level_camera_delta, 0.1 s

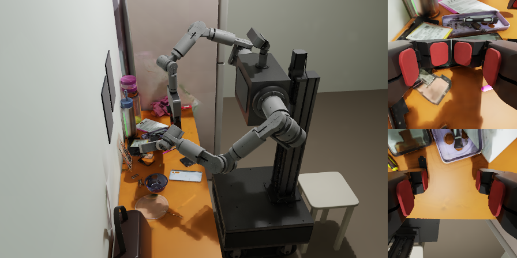R -111 1248 1813, 1 99 13, -24 -12 96, 106. L -254 1255 1663, -27 58 77, 95 3 31, 1. Camera 1273, 0 56 83, 100 0 0

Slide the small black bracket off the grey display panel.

R503500501500500500500 L500500500500500500499
